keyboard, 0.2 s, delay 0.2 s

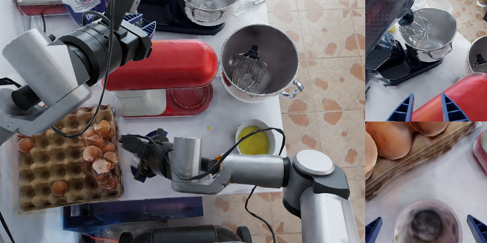R -128 946 119, -50 84 22, 41 1 91, 95. L -82 598 351, 41 61 68, 86 0 -51, 29. Camera 1005, 0 98 22, 100 0 0

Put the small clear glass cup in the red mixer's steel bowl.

R> d1 r1 x40
